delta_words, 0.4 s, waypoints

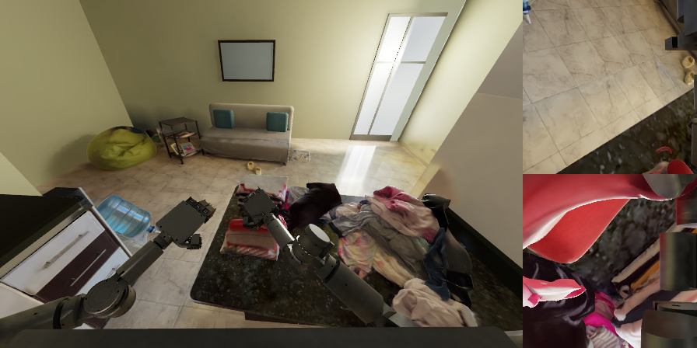R -12 542 500, 11 93 35, 5 35 -94, 0, tips -62 -90 109, -61 -97 122, -32 -98 103, -6 -90 64. L -229 507 404, -11 95 28, 9 -27 96, 45, tips -58 83 128, -63 132 123, -41 159 128, -11 105 33. Base. Camera 718, 0 56 83, 100 0 0

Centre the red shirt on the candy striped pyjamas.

R left 6 down 51 near 56 tipleft 1t500500499i500500500m500499501r500500500 L tipaway 0 open 1t500500500i500499500m500499500r500500500 B500500500
